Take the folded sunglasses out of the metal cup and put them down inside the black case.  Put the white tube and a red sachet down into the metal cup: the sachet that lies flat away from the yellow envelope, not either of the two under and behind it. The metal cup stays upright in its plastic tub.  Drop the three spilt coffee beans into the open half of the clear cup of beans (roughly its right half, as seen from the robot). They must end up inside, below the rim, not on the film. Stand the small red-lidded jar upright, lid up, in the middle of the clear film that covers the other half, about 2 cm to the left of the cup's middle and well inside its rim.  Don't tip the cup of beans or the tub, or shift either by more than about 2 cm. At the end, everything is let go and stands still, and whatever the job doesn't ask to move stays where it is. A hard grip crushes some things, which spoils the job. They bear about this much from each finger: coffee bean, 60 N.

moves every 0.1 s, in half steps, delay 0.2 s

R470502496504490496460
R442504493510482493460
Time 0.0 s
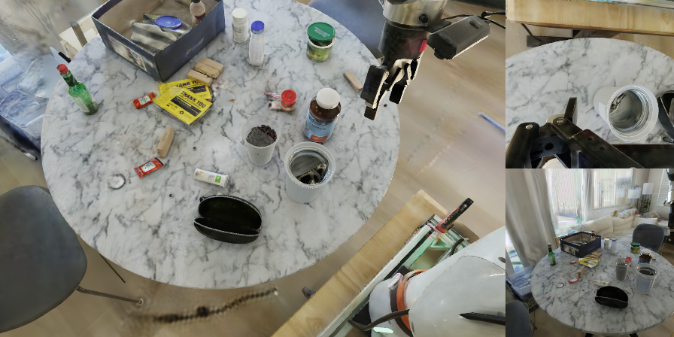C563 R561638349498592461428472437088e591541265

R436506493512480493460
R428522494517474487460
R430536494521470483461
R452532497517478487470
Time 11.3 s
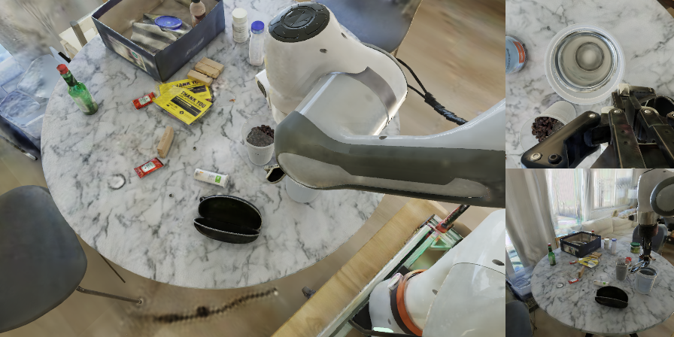C563 R522656333511599503473506404009e596543256

R430534458509504551491
R430536460510504547491
R432536462508504544491
R436538467506502532491
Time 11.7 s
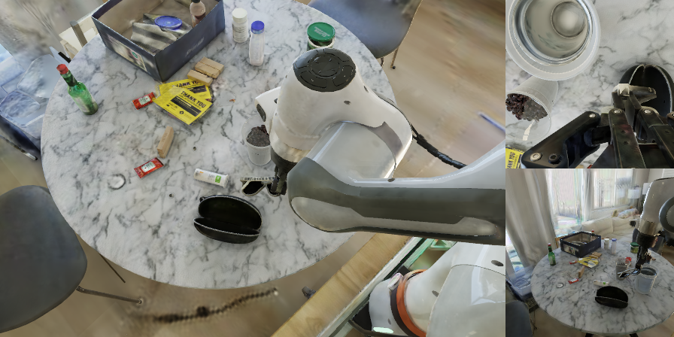C563 R512664326491599508471505404009e600544255

R437540471505502524491
R441542479503502516491
R441544483501504510491
R445546487502504508491
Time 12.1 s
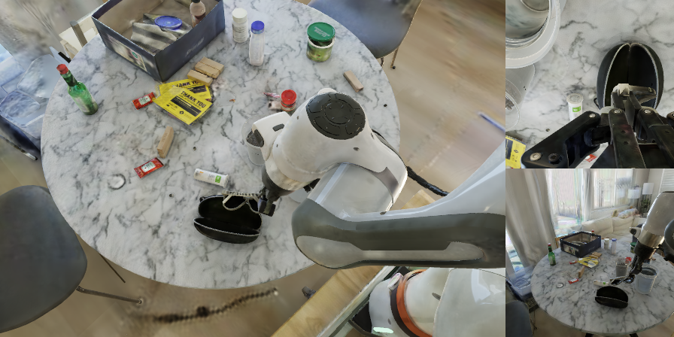C563 R504671320478597510471504404009e597543259

R446546491502504508491
R454546500502502508491
R464546506502502506491
R471546515502502506491
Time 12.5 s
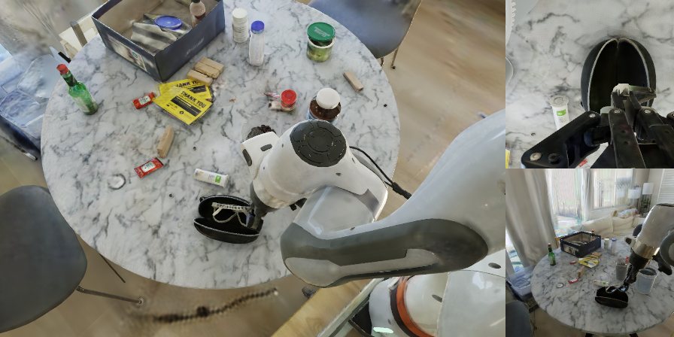C563 R498679315476597510471503404009e587541266

R479544521504502506491
R483528525504502506491
R485524527506500506491
R487518527506498506491
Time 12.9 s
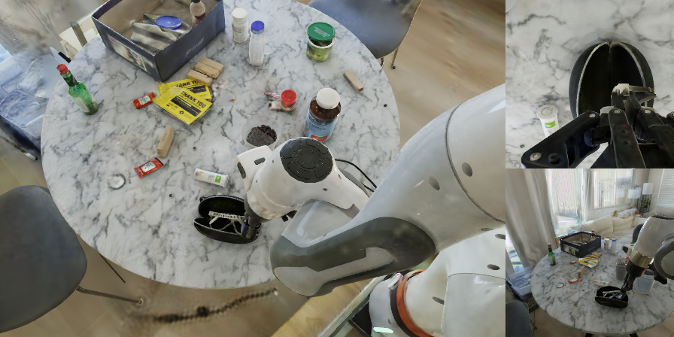C563 R496687313476597509469501405009e576541272

R487514527506498506491
R487508525506498506491
R487506525508498506491
R489504527508498506491
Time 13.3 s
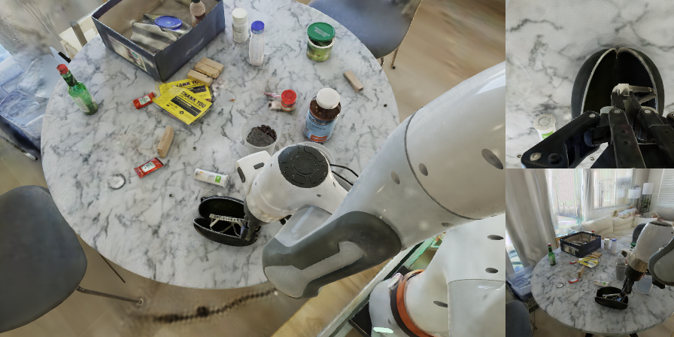C563 R496692313477597509469501405009e570542275

R489506527508498506491
R491504526508498504491
R491500526506496506491
R491498526506496508491
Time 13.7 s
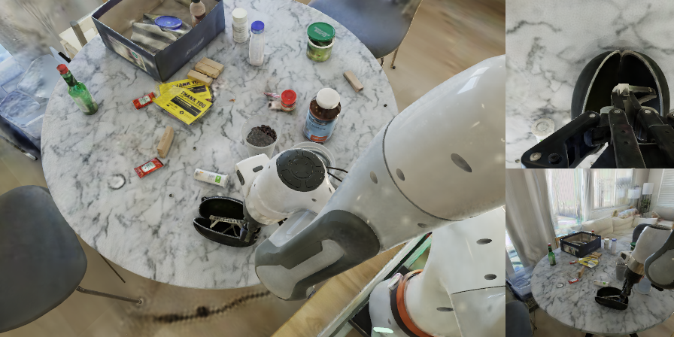C563 R496695313477597509468501405009e566543277

R493496526506498508491
R493496522506496508491
R493494518504498508491
R493494512504500508491
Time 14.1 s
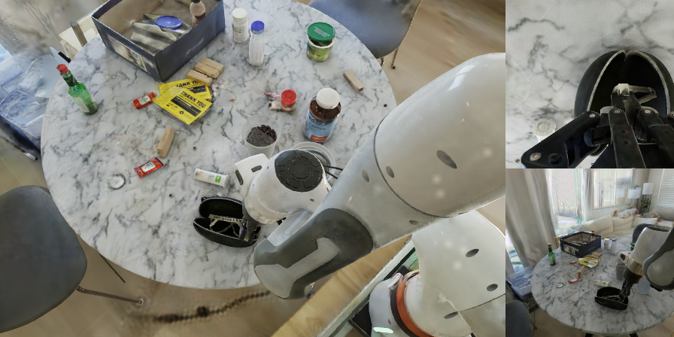C563 R495695315477597510469502405009e564543278

R493492510502502508491e504500506
R494492508502502506491
R496492508502500506491
R496492508
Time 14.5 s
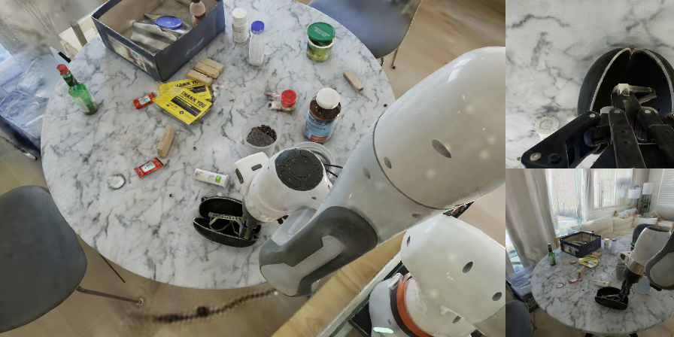C563 R495696316476597511469503405009e564543279

R498494508
R500496504
hold
R498498498
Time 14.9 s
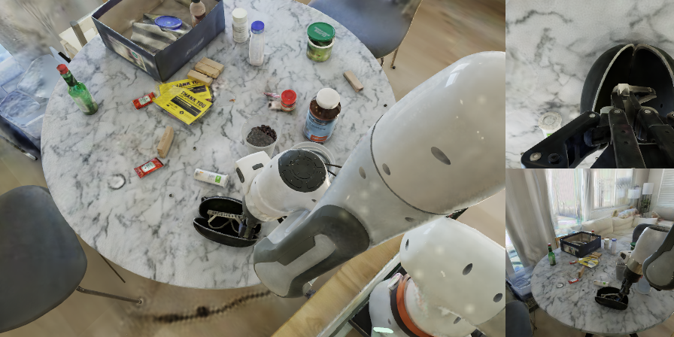C563 R495695317475596512469504405009e563543279

R496498496
R498500498
hold
hold
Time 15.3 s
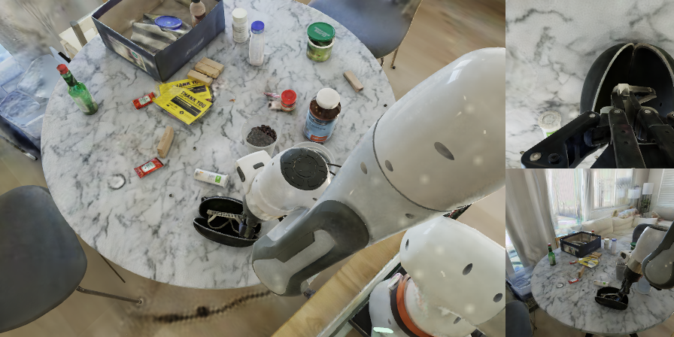C563 R494695317474596511470503405009e564543280

hold
R498500496
hold
hold
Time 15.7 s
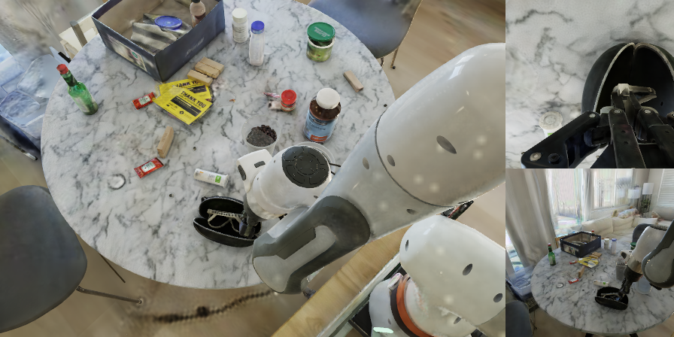C563 R494695317474596511469502405009e565543280

hold
hold
R502502504
R504502504
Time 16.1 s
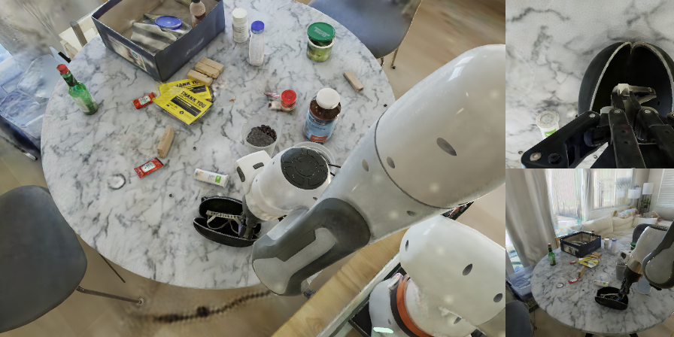C563 R494694316473596511470502405009e565543280

R504502504
hold
hold
hold
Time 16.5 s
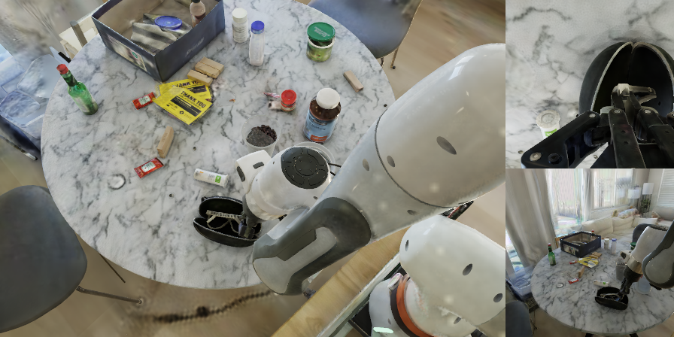C563 R494694317473596511470502404009e565543280

hold
hold
hold
hold
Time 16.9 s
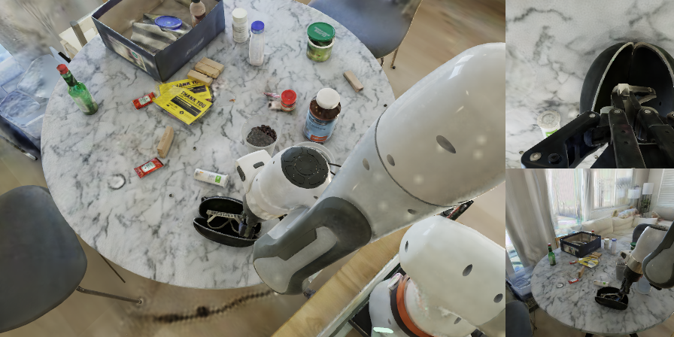C563 R494695317473596511470502405009e565543280

hold
hold
hold
hold
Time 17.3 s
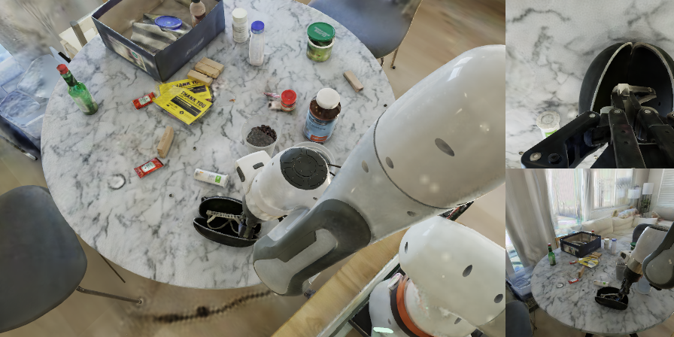C563 R494695316474596511470503405009e564543280

hold
hold
R500498500500500500514
R500498500500500500511
R500498502500500500511
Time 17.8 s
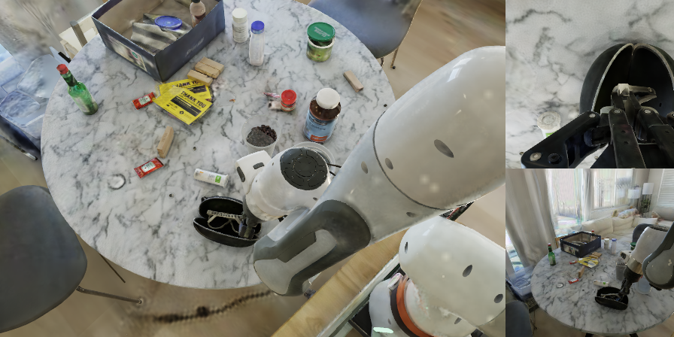C563 R494695317474596511470503405009e564543280

hold
R502500504
hold
hold
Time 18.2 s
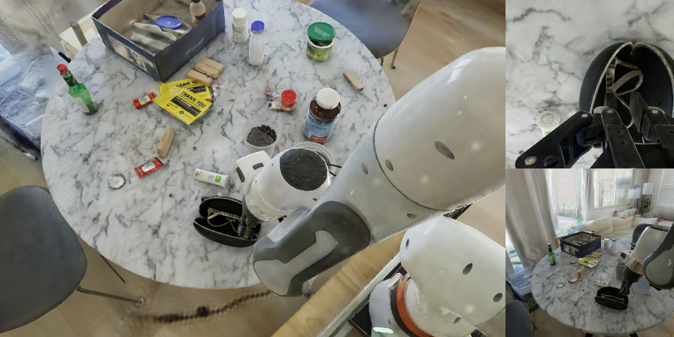C563 R494695317474596511470503405020e564543279

hold
hold
hold
hold
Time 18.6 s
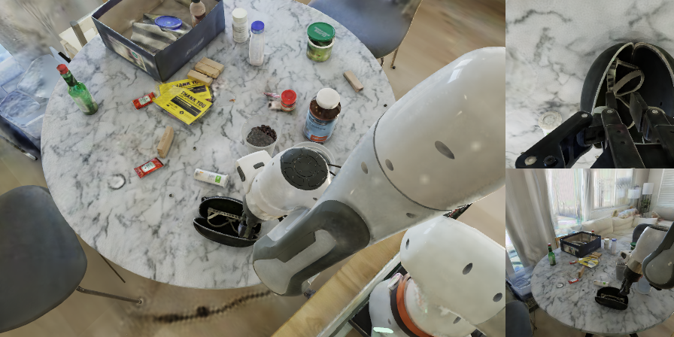C563 R494695317474596511469503405020e564543279

R500496498
R500492498
R500486498
R502484500498500502500
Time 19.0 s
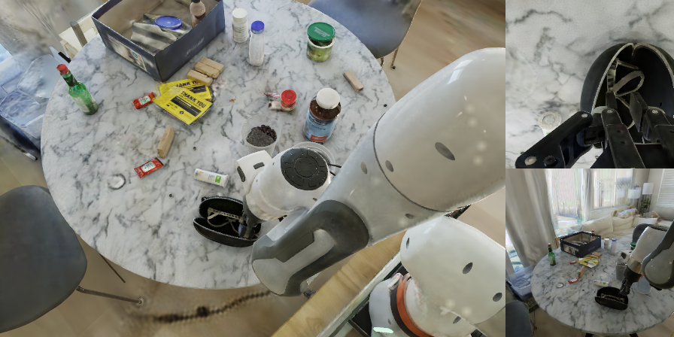C563 R494694317474596511469503405020e564543279

R504478502498500500500
R508466500
R508452498
R510434495e597484443
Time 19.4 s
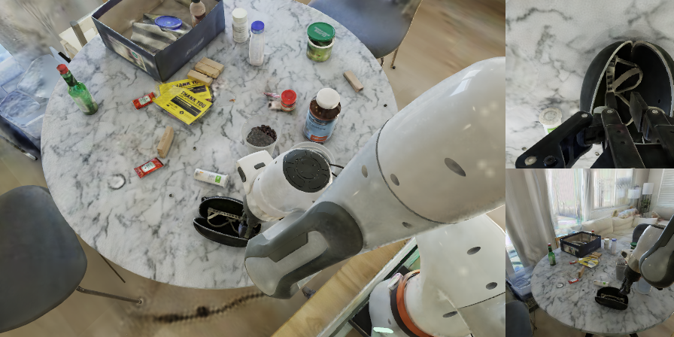C563 R495693317473596513469504405020e565543277

R514416495e622484428
R501412510496502494530e602488429
R491416528497504486530
R472434545495504474527
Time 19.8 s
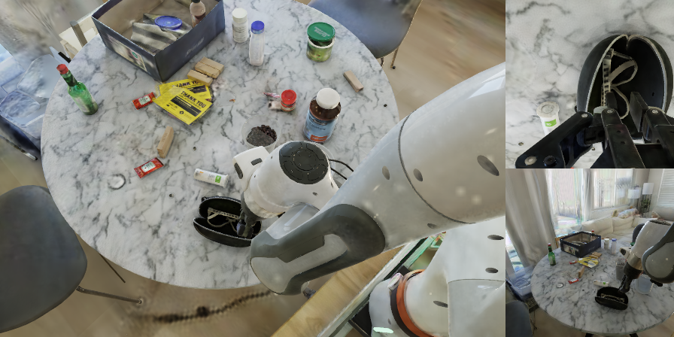C563 R493689316474596510471502404022e570542274

R451456556492504466518
R456478546494504470509
R447494553492504466500
R443508557488504457500
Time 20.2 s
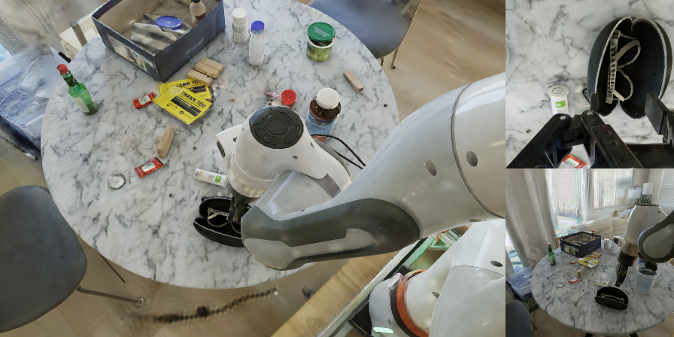C563 R490678321483598507473502404050e575541269

R435514565487504449500
R424516572487506445500
R422520576487506445500
R422524578487506443500
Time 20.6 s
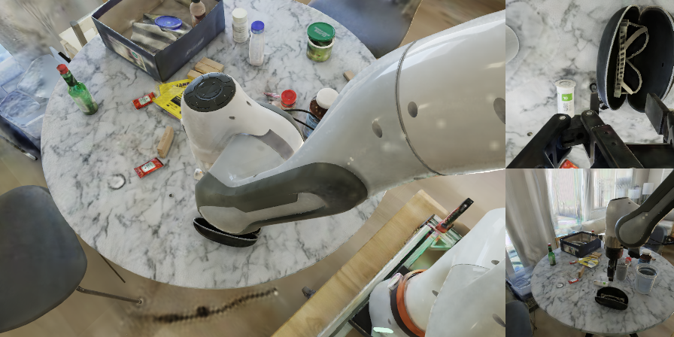C563 R483677326502600501474501403050e564543276

R422528580487504443500
R422528582489504443500
R420532582491504443500
R418534582493504444500
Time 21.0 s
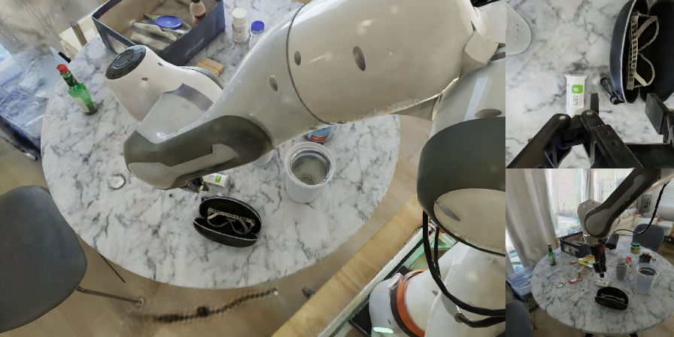C563 R473678334526596492475498403050e546553290

R419542584495504446500
R423544584499504452500
R430530578504504466500
R430506576511502483500
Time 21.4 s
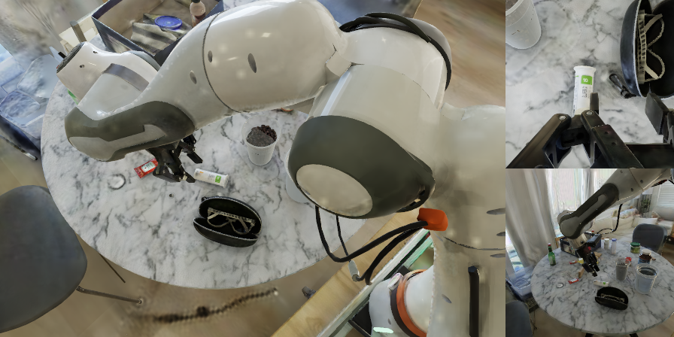C563 R466684340550585482476494403050e527572302

R434494575515502491500
R463498556513500489500
R482518545511500487500
R494528536509498486500
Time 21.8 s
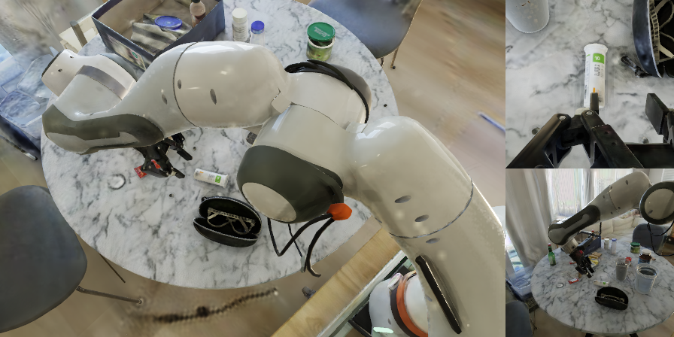C563 R458689347557579480474494404050e516593307

R503530528511498487500
R509522524511498489500
R513514521511498491500
R515506519513498491500
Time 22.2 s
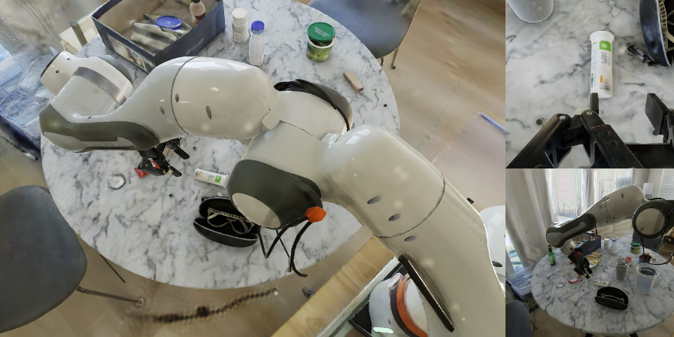C563 R456694349559578479474494404050e513602308

R517504519512498493500
R519506519512498493500
R519510517512498493500
R519508519512498493500
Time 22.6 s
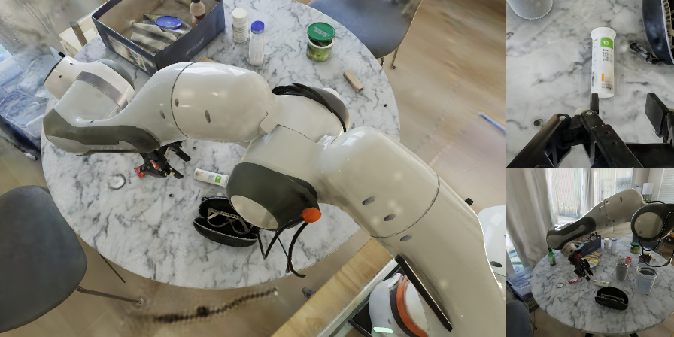C563 R457696349560577479474494404050e513604309

R517506519512498493500
R515502519512498493500
R513500521512498495500
R513498521512498495500
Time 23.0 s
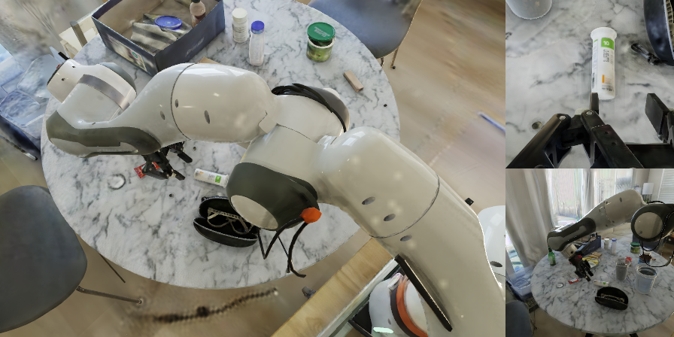C563 R457698349560577479474494404050e513604309

R513498521512498495500
R511498515510500495500
R508496508508500496500
R504494502506502496500
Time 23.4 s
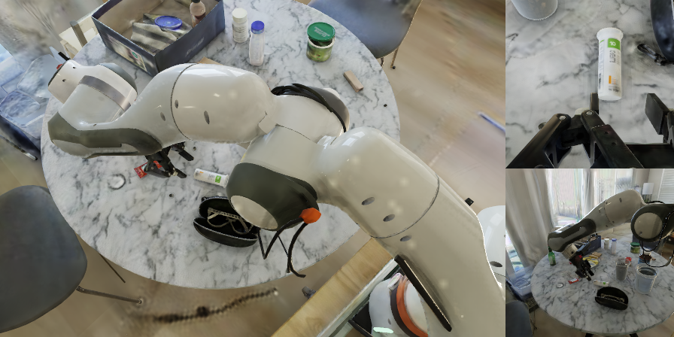C563 R458698351561577481474496403050e513604309

R500494498
R500494496
R500494498
R502494498
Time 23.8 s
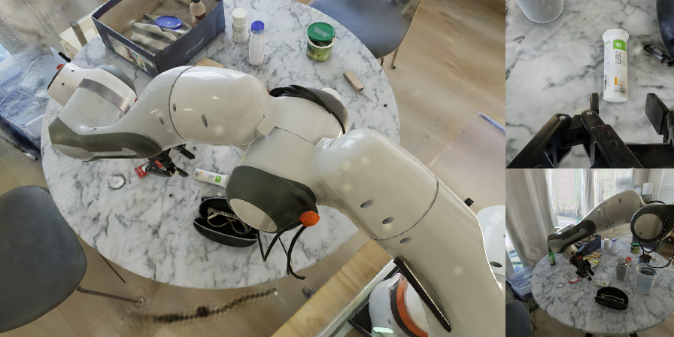C563 R459698352562576483475500403050e512604308

R502496500
R504496498
R504498498
R504498496
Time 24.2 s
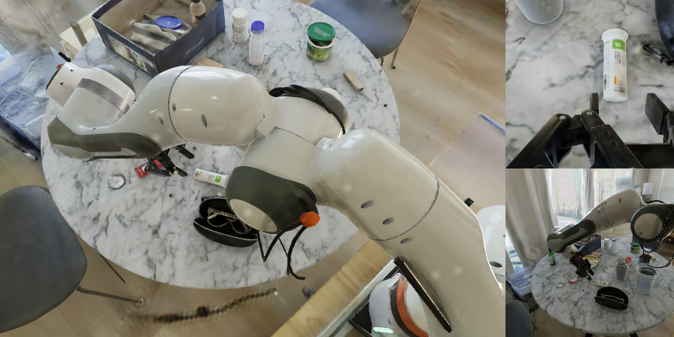C563 R459698352562576484474501403050e512604308

R502498496
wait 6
R506512498
R512522497500504502500
R516530495
R516538497500506504500
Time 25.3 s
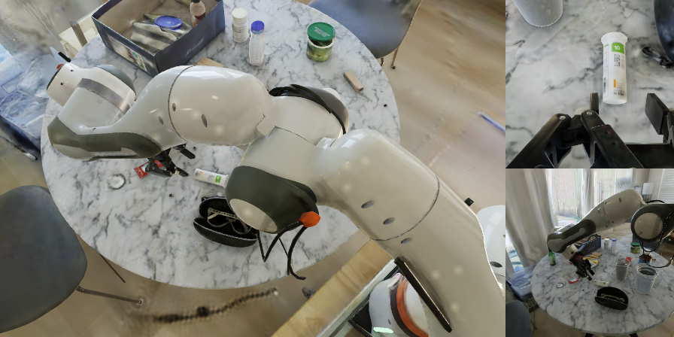C563 R460698351563576483474500403050e512604308

R510530499500504506500
R508528498500504506500
R504526496500502506500
R502524494500502506500
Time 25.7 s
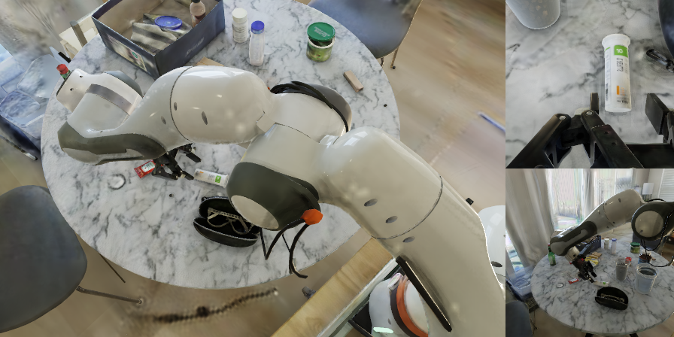C563 R463701351564575482473501404050e513603308

R500524496500502506500
R500524496500502506500
R500524498500502506500
R498520498500502506500
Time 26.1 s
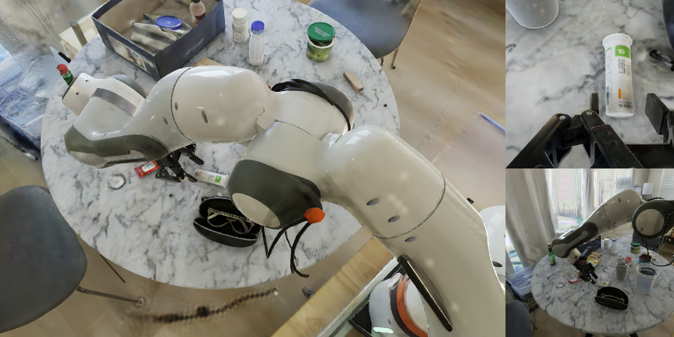C563 R464704350564575482473501404050e513602309

R498518500500502506500
R496516500500502506500
R494514502500502506500
R492512502500502506500
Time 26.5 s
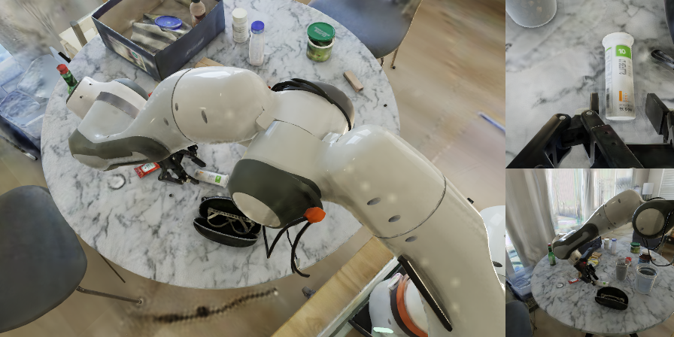C563 R465706350564575482473500404050e513601309

R492510502502502506500
R492510502502502508500
R492510502502502506460
R494506502500502506460
R496504500498502504460
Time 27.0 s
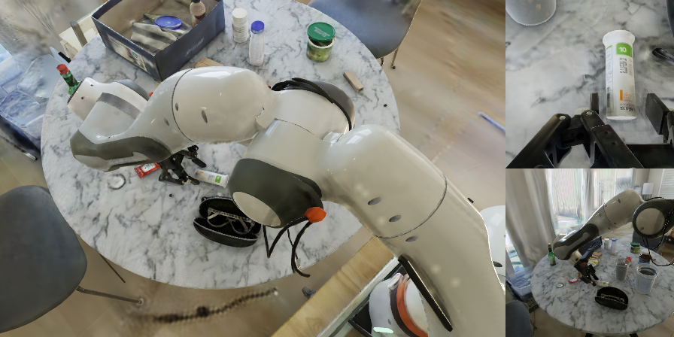C563 R465707350563575482473501404049e514601309

R496502500498502502462
R498500500500502502472
R498502498500500500472
R498502498500500500472
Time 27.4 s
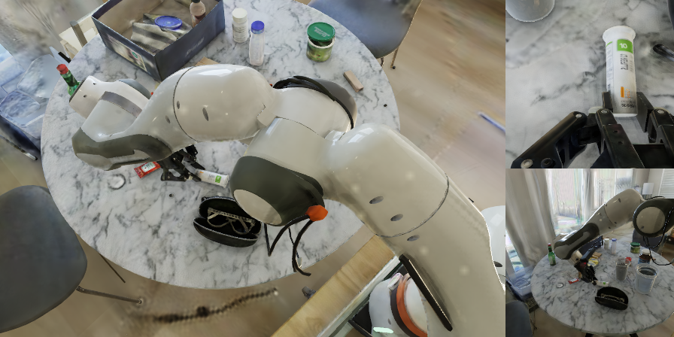C563 R465707350562576482472500404028e514600309

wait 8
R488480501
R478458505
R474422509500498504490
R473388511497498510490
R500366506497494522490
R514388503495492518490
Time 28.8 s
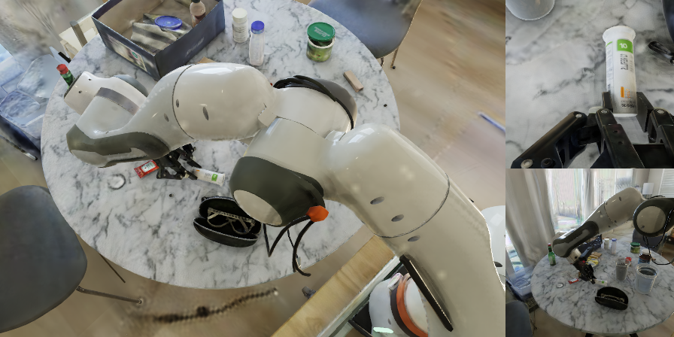C563 R462703350560578482471500404028e514599309

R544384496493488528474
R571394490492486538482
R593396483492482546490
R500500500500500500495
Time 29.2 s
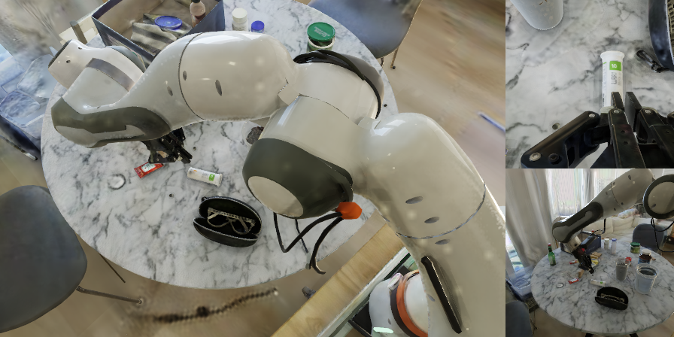C563 R460687352551584483473497404008e520585307

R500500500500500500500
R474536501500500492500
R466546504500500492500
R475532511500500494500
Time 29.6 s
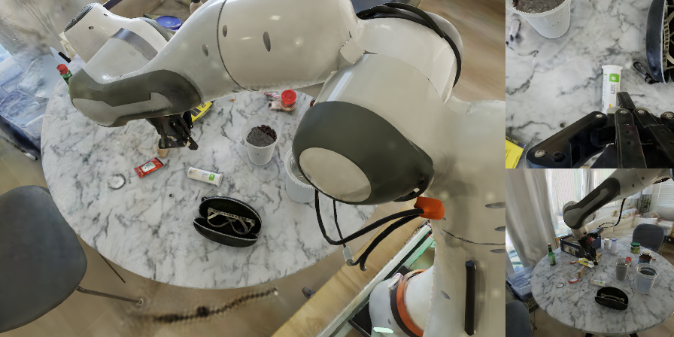C563 R464677353540590484476493403000e530570304

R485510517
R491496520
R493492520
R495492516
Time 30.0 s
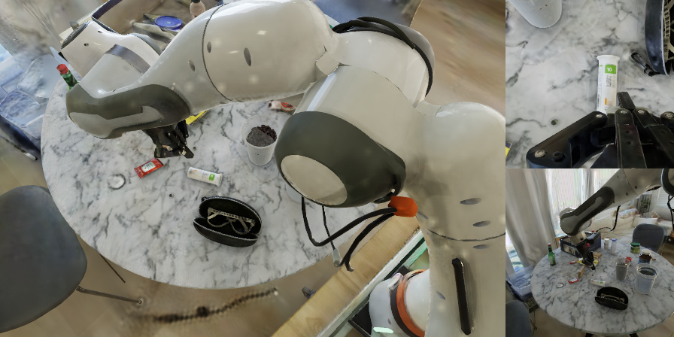C563 R462683351542589483475493403000e527574305

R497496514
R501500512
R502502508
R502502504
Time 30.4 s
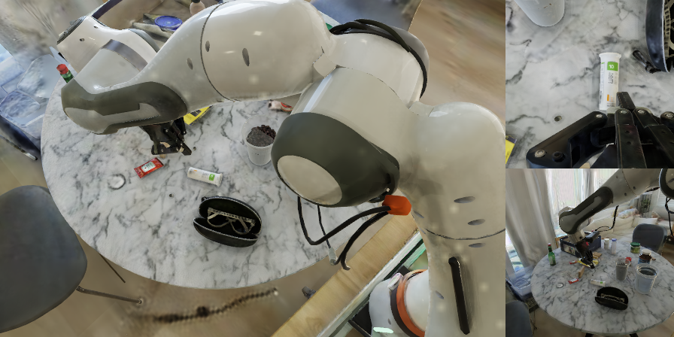C563 R460682353542589483475494403000e526575306

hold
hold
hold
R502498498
